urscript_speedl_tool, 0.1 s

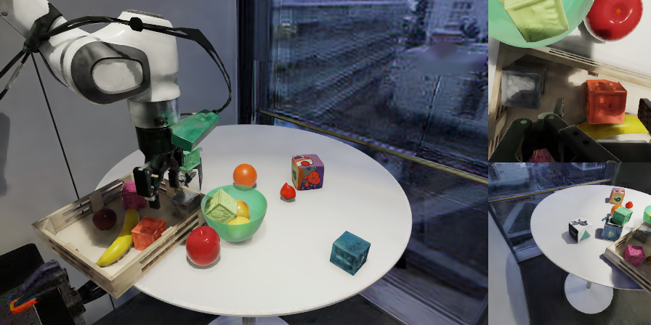R -167 368 520, -2 100 -1, -29 -2 -96, 76. Camera 494, 0 48 88, 100 0 0

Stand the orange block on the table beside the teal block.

speedl(in_tool([-0.042, 0.008, 0.036, 0.00, 0.02, -0.03]), a=5)
rq_move(34)
